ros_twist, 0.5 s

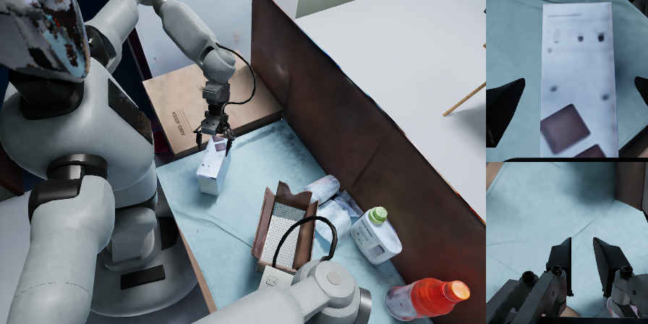R 374 -442 257, 2 3 -100, 57 82 4, 21. L 271 78 159, -24 -48 -85, -89 46 -1, 95. Camera 247 -478 1005, 12 50 -86, 97 -23 0

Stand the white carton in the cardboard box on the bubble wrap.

right_twist: {linear: {x: 0.000, y: 0.000, z: 0.000}, angular: {x: 0.00, y: 0.00, z: 0.00}}
right_gripper: {position: 0.022}
left_twist: {linear: {x: 0.000, y: -0.001, z: -0.055}, angular: {x: 0.01, y: 0.02, z: -0.01}}
left_gripper: {position: 0.055}
